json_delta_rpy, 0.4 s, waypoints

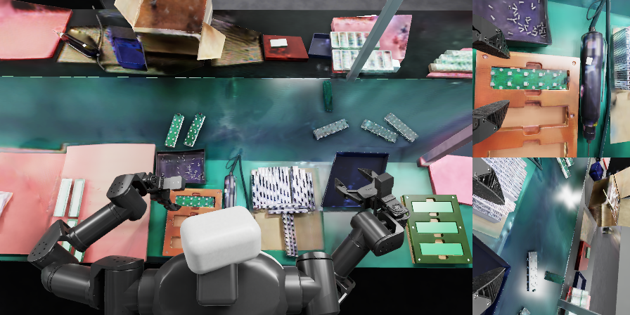R 381 -446 237, 77 31 -56, 37 -93 -1, 92. L 330 189 99, -2 -38 -93, -100 4 1, 64. Camera 38 -44 1337, 35 0 -94, -2 -100 -1

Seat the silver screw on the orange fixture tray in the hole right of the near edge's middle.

{"done": true}
